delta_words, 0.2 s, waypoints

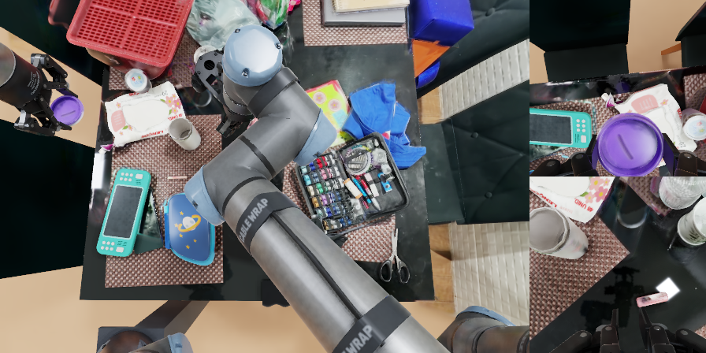R -63 637 243, -15 98 9, 62 2 79, 25. L -406 554 229, 0 100 0, 9 0 100, 67. Camera 755, 0 99 17, 100 0 0

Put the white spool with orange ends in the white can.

R right 123 down 18 near 33 tipaway 5 cw 7 tipleft 6 close 1 L right 0 close 40
